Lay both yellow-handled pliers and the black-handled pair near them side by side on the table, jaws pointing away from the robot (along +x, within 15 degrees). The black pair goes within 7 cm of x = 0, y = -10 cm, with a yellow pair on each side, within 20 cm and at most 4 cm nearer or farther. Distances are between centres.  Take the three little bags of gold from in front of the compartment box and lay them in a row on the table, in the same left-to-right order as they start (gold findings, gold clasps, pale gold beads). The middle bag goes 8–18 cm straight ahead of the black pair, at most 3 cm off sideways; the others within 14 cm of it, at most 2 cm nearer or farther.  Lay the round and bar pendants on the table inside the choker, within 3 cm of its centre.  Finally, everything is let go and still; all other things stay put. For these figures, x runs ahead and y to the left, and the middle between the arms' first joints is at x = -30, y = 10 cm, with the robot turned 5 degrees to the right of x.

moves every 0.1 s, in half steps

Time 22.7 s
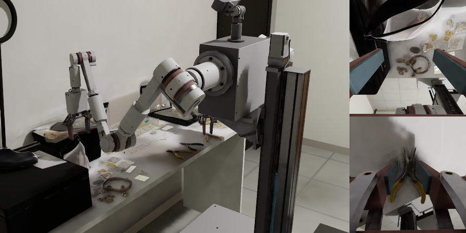C520 R548714768500600500594500533033e607690741 L406667642500600499561500579079e441659614

R500512500500500500467
R502504499500500500467
R500500500500500500478
R500500500500500500488
R500500500500500500488
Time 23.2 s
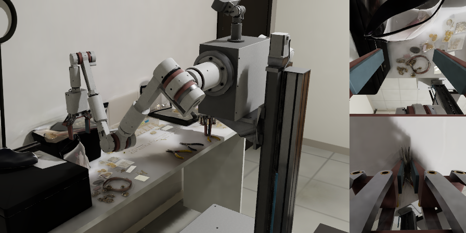C520 R548715768500600500594500533012e607690741 L406667642500600499561500579079e441659614

R502500499500500500488
R500488500
R500474500
R489468498500490500490
R478466494500478500490e470490540
R474470492500476500490e471490539
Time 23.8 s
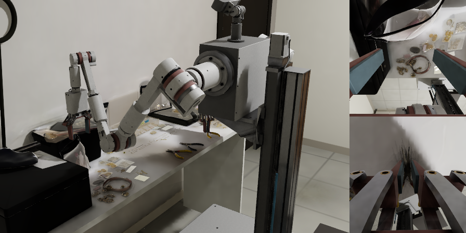C520 R545709767500600500591500542012e603689745 L406667642500600499561500579079e441659614

R475474496503480500490
R475476493501480502490
R475476493500480500490
R485486496500488500490
R494494499
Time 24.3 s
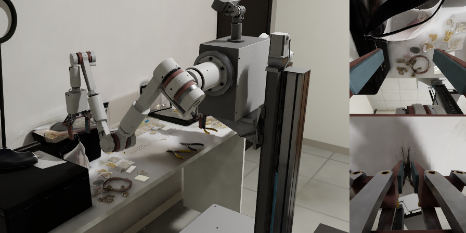C520 R540703766500600501584500554012e596687751 L406667642500600499561500579079e441659614

hold
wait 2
R483508498500484500490e500498510
R449530488501446502490e502492533
R433548477502422499490e503488550
R455544479500440497490e502488543
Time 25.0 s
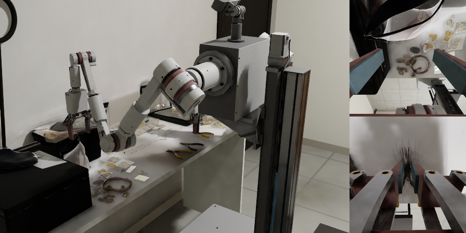C520 R530710762500600500557500582012e597686756 L406667642500600499561500579079e441659614

R484520492500476497490e503494520
hold
hold
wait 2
R500512500
R500524500
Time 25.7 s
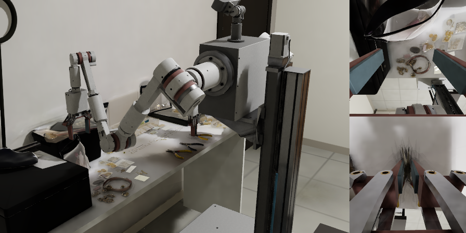C520 R529713761500600500551500586012e597685759 L406667642500600499561500579079e441659614

R500518500
R502506499500500500523
R500500500500500500523
R500500500500500500519
hold
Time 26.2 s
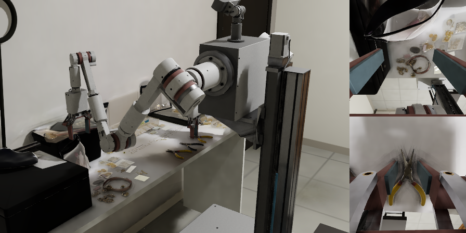C520 R529714761500600500551500586032e598685758 L406667642500600499561500579079e441659614

hold
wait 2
R500488500
R500474500
R486468505500510500524
R472466509498520501524
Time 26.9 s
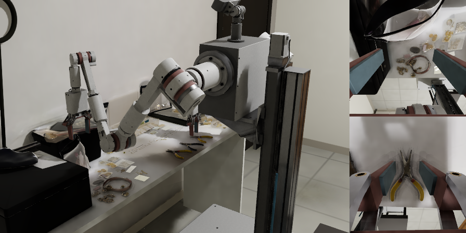C520 R528710762501600500556499583046e594684759 L406667642500600499561500579079e441659614

R453460510500528503517
R442454513501534502500
R462470506500520500500
R487490500
hold
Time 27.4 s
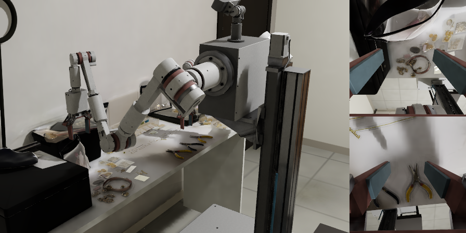C520 R519703764500600500569500572056e582681758 L406667642500600499561500579079e441659614

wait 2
R492502503e496498501
R469506508e484492505
R439510515498500501500e466484508
R415514520e451474511
R402518523498498501500e442468513
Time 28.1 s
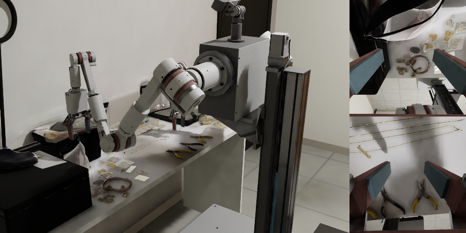C520 R506706768500600499570501572056e575677760 L406667642500600499561500579079e441659614

R395520526e437462512
R396522527e435456513
R402520525e437454512
R413518524e441454511
R430516520502500499500e450458507
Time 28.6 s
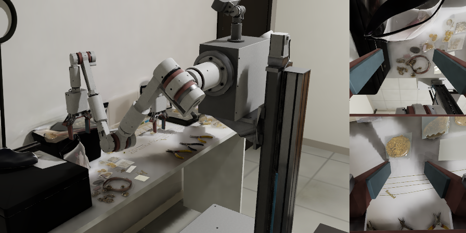C520 R481712775500600499569501572056e561667763 L406667642500600499561500579079e441659614

R449510515e462468506
R470506510e477480502
R488502504e490492500
hold
hold
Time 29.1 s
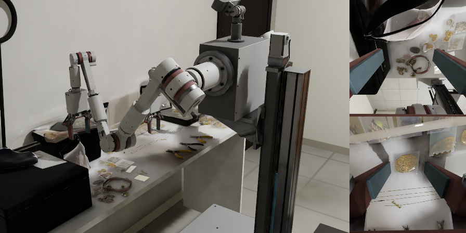C520 R476714777500600500569500572056e556663764 L406667642500600499561500579079e441659614

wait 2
R500502500
R499504498502502499500
R497504500
R497504500
R497504500
R497504500
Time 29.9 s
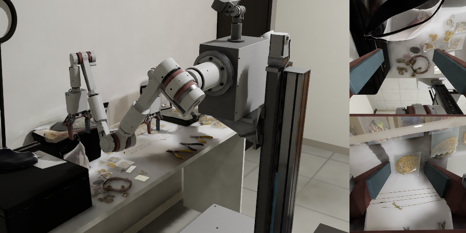C520 R475715776501600500569499572056e556663763 L406667642500600499561500579079e441659614

R497504500
R500504500
R500504500
R500506500
R500506500
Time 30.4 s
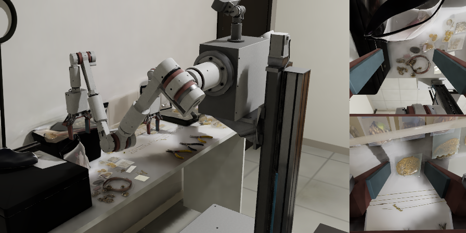C520 R474715777500600500570499572056e555663763 L406667642500600499561500579079e441659614

R500506500
R500506500
R500504500e499504488
R500504500e499504488
R500506497
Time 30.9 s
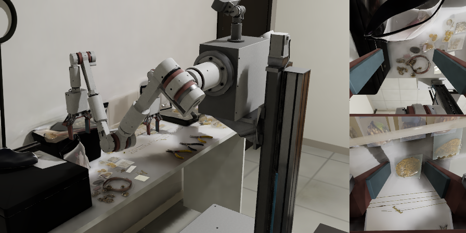C520 R474716777500600501570499572056e555663762 L406667642500600499561500579079e441659614

R502506499
R500504500
R500500500
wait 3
R500498500
R500494500
R500496500500500500494
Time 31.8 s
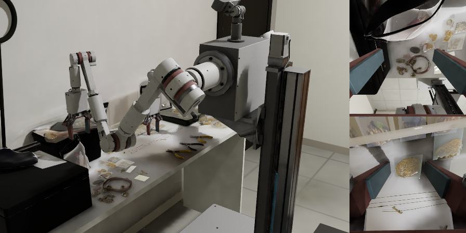C520 R474716777500600501569499572056e555663761 L406667642500600499561500579079e441659614

R500498500500500500494
R500498500500500500488
R500500503500500500488
R500500500500500500488
R500500500500500500488
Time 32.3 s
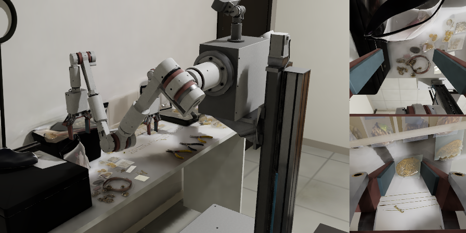C520 R473716776500600500569500572042e555663761 L406667642500600499561500579079e441659614

R500500500500500500488
R500500500500500500488
R500500500500500500494
R500500500500500500494
R500488500500500500494
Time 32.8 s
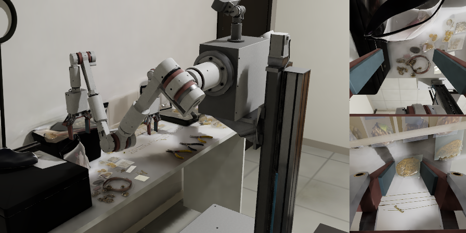C520 R474715776500600500569500572041e555663761 L406667642500600499561500579079e441659614

R500474500500500500504
R503468488500492500500
R508466474498482501500
R515460459498472501500
R519454448501466502500
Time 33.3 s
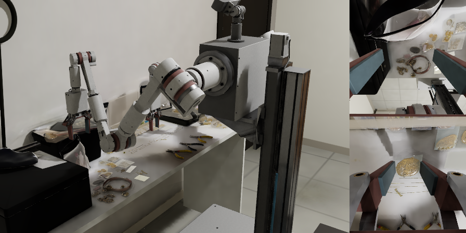C520 R477706770500600500558500582041e555663761 L406667642500600499561500579079e441659614

R509472468501480502500
R501494492
hold
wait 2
R512512456e509518478
R547538355502500499500e533556431
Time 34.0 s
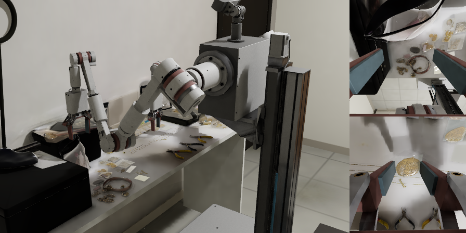C520 R480706760500600501554499584041e557666758 L406667642500600499561500579079e441659614

R580550279e556578394
R574536308e548560407
R536514411e525526457
R508504481
hold
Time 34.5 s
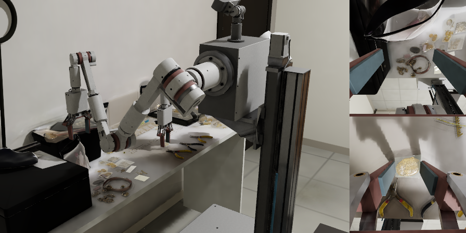C520 R491712730501600501552499585041e564676743 L406667642500600499561500579079e441659614

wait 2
R498512501
R497524502
R498518501
R502508499498500501516
R500502500498500501516
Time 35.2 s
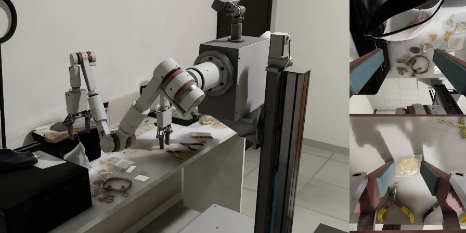C520 R491715730500600500553500585048e565677743 L406667642500600499561500579079e441659614

R501500502500500500512
hold
hold
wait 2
R500488500
R500474500
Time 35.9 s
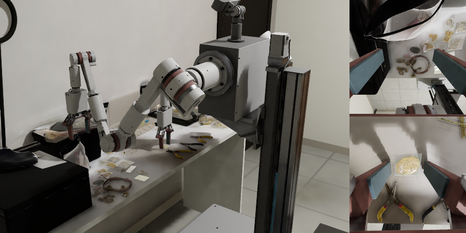C520 R491714731500600500553500585055e565676744 L406667642500600499561500579079e441659614

R497468512500500500496
R493466528e481480532
R488460544e478474544
R485454561
R490472537
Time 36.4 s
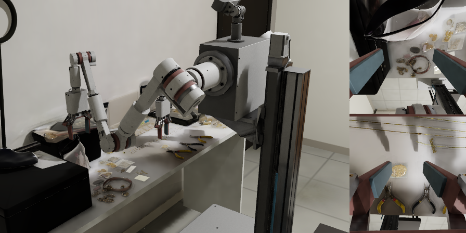C520 R488704739500600500553500585052e560672751 L406667642500600499561500579079e441659614

R497492512
hold
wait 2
R492504519e498496507
R475514571500502497500e494484532
R459524633e491472559
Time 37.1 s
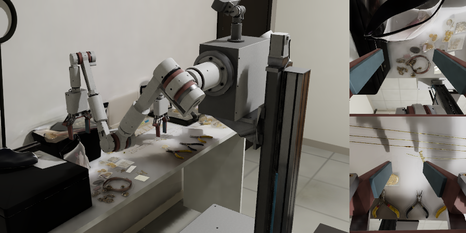C520 R485706750501600500552499585052e559669756 L406667642500600499561500579079e441659614

R457526677e494462576
R467524687e497458580
R480516664498502501500e498462568
R493508608e502474543
R499502543e500490517
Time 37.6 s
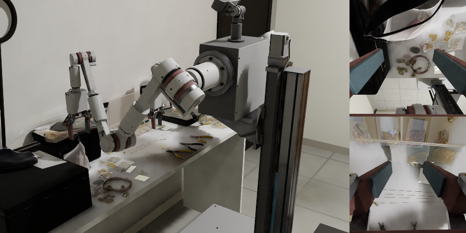C520 R479711787501600500554500584052e559661771 L406667642500600499561500579079e441659614

R499498508
hold
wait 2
R494508505
R486518508501502502500
R488516507
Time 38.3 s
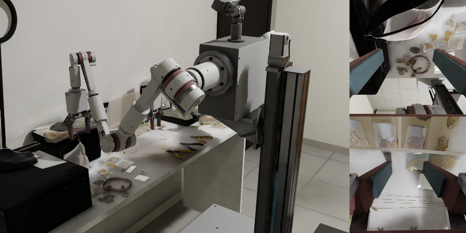C520 R477713789500600500554500584052e558660771 L406667642500600499561500579079e441659614

R496516501
R500520500
R494514489
R487504480
R485500476
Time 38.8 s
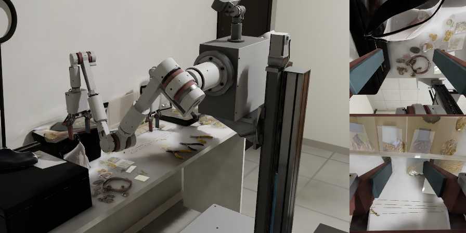C520 R475715787500600501554500584052e557660770 L406667642500600499561500579079e441659614

R492490486e485496484
R498480497e489496488
R506488508
R512500519
R513504520
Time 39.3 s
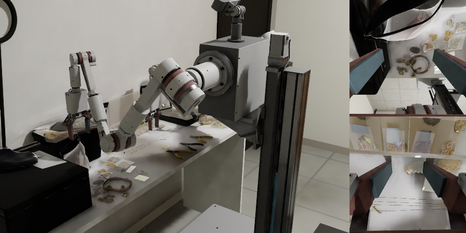C520 R475714787499600501554500584052e556660769 L406667642500600499561500579079e441659614

R508510514
R504518505
R502514499499500498494
R502504499499500498494
R500500500500500500488
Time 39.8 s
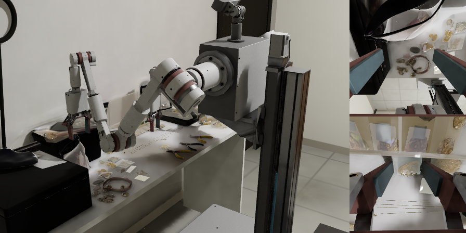C520 R476716789500600500554500584046e557661769 L406667642500600499561500579079e441659614

R500500500500500500488
R500500500500500500488
R500500500500500500488
R500500500500500500488
R500500500500500500488
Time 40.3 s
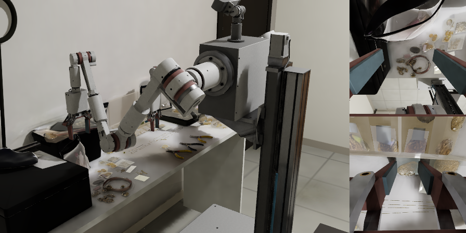C520 R476715789500600500554500584035e557661769 L406667642500600499561500579079e441659614

R500502500500500500488
R500502500500500500504
hold
R500488500
R500474500
